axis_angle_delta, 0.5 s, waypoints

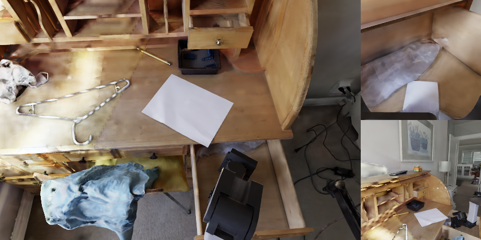R 421 -248 25, 71 -51 -49, -58 -81 0, 55. Camera 156 -11 912, 48 -3 -87, -6 -100 0

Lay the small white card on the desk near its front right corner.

position: -4.5 1.0 15.2; rotation: 0.01 0.05 1.00 20.1; gripper: 5.1
